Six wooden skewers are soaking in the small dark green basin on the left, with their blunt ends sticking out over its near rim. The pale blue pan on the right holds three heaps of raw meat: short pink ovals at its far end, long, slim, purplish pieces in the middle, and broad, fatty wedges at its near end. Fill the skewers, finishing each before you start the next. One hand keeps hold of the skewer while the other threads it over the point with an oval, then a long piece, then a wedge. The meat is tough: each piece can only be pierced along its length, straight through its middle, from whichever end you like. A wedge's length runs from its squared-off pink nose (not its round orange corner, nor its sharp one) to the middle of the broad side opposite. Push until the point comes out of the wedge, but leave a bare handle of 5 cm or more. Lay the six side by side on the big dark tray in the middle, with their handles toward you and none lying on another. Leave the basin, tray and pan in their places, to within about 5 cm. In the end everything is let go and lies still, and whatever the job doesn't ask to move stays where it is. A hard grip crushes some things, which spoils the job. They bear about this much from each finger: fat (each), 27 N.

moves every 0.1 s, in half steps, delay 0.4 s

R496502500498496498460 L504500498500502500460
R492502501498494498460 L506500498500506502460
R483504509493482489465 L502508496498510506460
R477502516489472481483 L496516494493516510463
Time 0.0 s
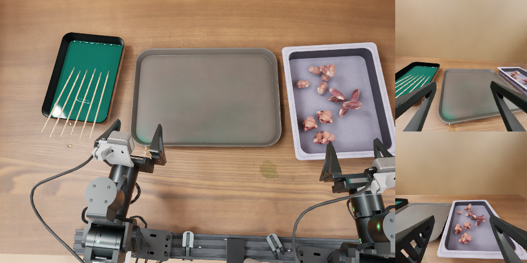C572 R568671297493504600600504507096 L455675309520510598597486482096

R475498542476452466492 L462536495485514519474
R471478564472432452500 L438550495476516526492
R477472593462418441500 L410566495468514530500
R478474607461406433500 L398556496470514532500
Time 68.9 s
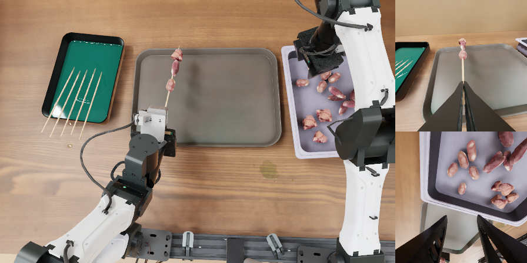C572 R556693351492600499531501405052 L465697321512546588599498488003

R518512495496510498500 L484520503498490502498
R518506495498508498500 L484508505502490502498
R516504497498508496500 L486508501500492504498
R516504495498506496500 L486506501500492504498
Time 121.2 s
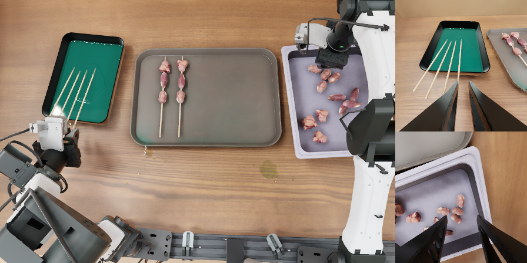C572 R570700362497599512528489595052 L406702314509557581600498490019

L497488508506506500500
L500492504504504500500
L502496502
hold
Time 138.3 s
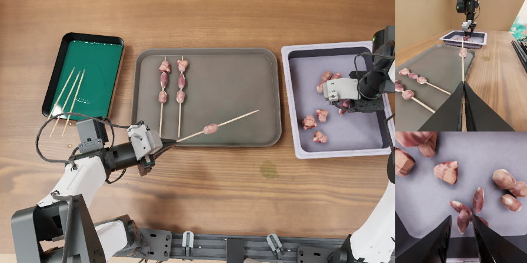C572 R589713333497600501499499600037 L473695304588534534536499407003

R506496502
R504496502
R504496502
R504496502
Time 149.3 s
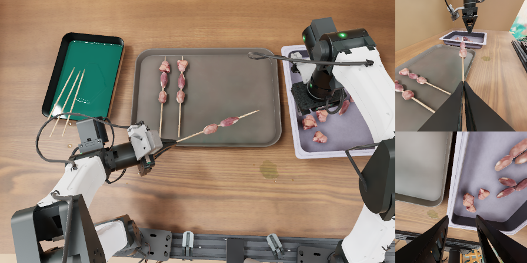C572 R557695324502600491598500521048 L473695304588534534536500407003

R510498497502508500500
R512498497502508498500
R512498495500506498500
R513496493500506498500
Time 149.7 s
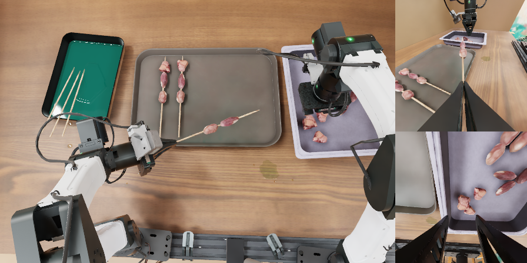C572 R559699324501600491599500510048 L473695304588534534536499407003

R510496495
R510494497
R508492501
R506492502
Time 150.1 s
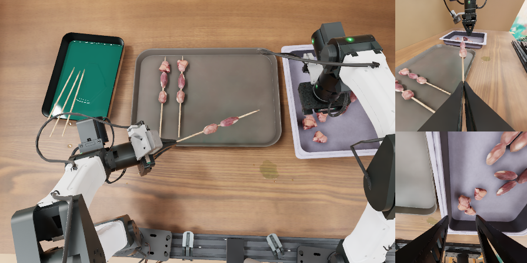C572 R559699324501600491600500509048 L473695304588534534536499407003

R502496502
hold
hold
hold
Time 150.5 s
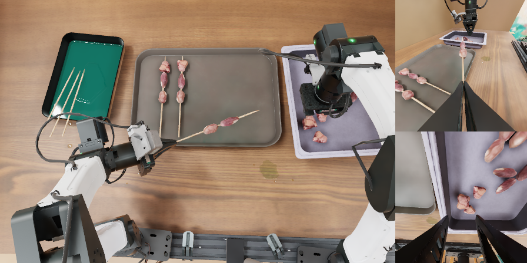C572 R560699323501600491600500507048 L473695304588534534536499407003

R502502498
R502502496
R503512488506496500500
R505520482514494501500
R505536482512494501500
R505548486508494501500
R503552492
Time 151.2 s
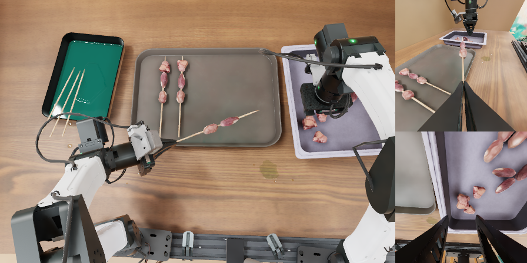C572 R560699323501600492600500507048 L473695304588534534536499407003

R501548492
R500536498
R500536496
R500534494494496500500
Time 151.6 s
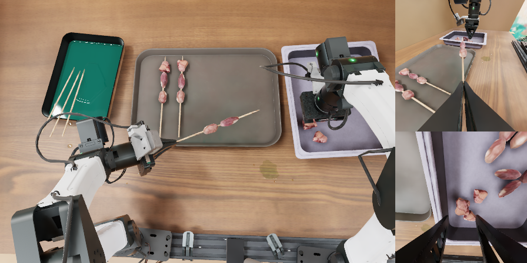C572 R561705322500600501600500508048 L473695304588534534536499407003

R501532492494496500500
R501530492492496499500
R501526490492496499500
R501524492492496499500
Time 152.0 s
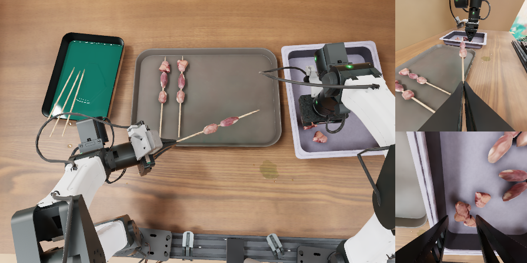C572 R561708322500600504600500508048 L473695304588534534536499407003

R501524492492496499500
R500524494492496499500
R500522494492498499500
R500516496
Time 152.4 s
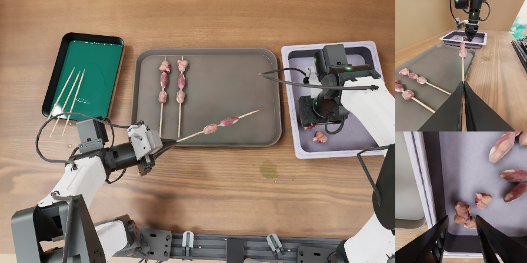C572 R561709322500600504600500508048 L473695304588534534536499407003

R500506498
hold
hold
hold
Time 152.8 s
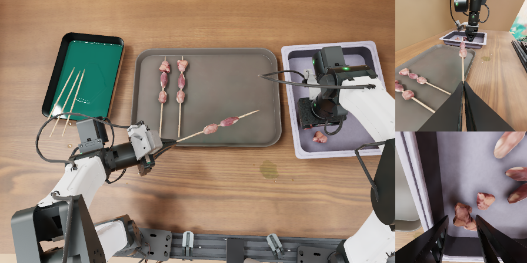C572 R561712321500600501600500509048 L473695304588534534536499407003

R500500500500500500495
R500500500500500500495
R500500500500500500493
R500500500500500500493
R500500500500500500493
R500500500500500500493
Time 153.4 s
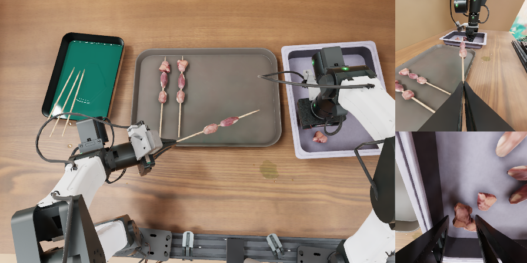C572 R561712321500600501600500509045 L473695304588534534536499407003

R500500500500500500493
R500500500500500500493
R500500500500500500493
R500500500500500500495
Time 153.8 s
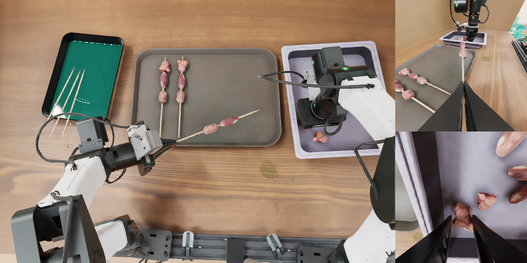C572 R561712321500600501600500509035 L473695304588534534536499407003

R500500500500500500495
R500494506502500500507
R499488512504500500500
R499470516506496500500
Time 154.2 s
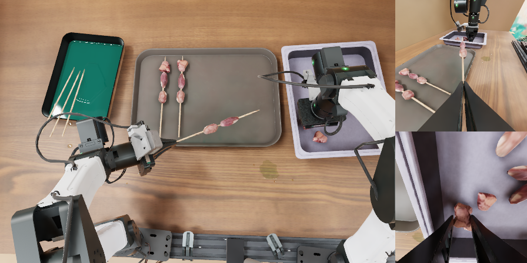C572 R561712321500600501600500509031 L473695304588534534536499407003

R499452518508492501500
R492428521510458499500
R488410523514428499500
R478406524516388501500
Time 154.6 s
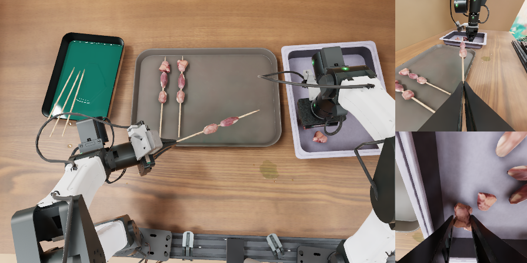C572 R561712321500600500600500509031 L473695304588534534536499407003

R470406524518362503500
R456422525518346505500
R442436524516340507500
R430448523513338509500
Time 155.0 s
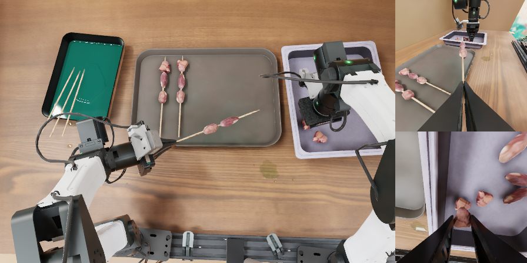C572 R561707321500600497596500529031 L473695304588534534536499407003

R426458524511338509500
R420470524509348509500
R414478522505358508500
R411482513503400508500
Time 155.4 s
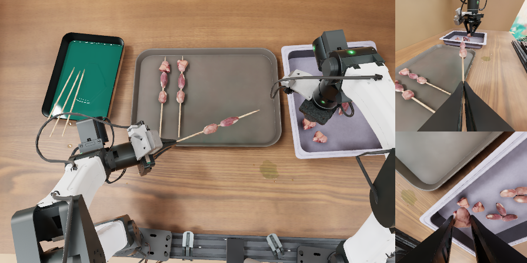C572 R557699323499600500554501584031 L473695304588534534536499407003

R409482509504438506500
R419484504502470506500
R430486503502486506500
R452488502502492506500
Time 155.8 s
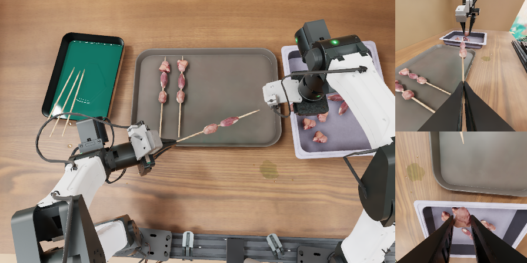C572 R548696326496600499485501599031 L473695304588534534536499407003

R466486501502496504500
R476486500
R478486502
R478488500
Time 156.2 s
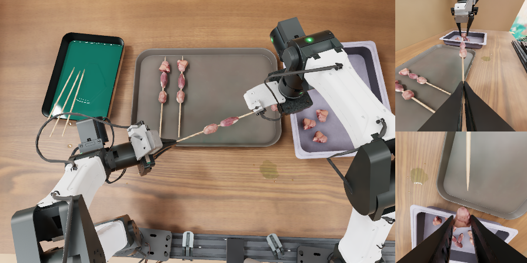C572 R538695327496600498466501594031 L473695304588534534536499407003

R478488500
R482490501
R490492501
R496496502
